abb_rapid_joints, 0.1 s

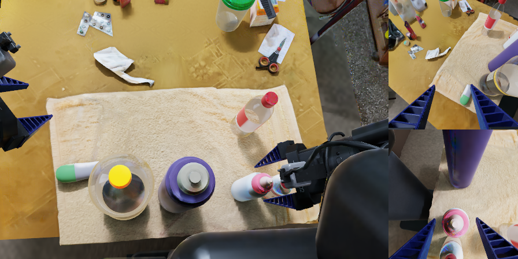R joints -49 -85 58 -144 -93 45 -127, 182 -78 162, -12 64 -76, 98 18 0, 72. L joints 23 75 56 -116 118 84 129, 298 344 329, 41 -54 -73, -80 -61 0, 63. Camera 104 190 860, 27 -17 -95, -4 -99 16
T_ROB_R: MoveAbsJ [-48.7,-85.0,57.6,-143.9,-92.8,45.5,-127.2], vmax, fine, tool0;
T_ROB_R: g_MoveTo 71.9;
T_ROB_L: MoveAbsJ [23.5,74.9,56.3,-115.9,117.6,84.3,128.7], vmax, fine, tool0;
T_ROB_L: g_MoveTo 62.6;

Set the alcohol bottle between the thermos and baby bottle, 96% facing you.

T_ROB_R: MoveAbsJ [-49.1,-86.2,56.8,-144.3,-94.8,45.6,-127.8], vmax, fine, tool0;
T_ROB_R: g_MoveTo 72.8;
T_ROB_L: g_MoveTo 62.9;
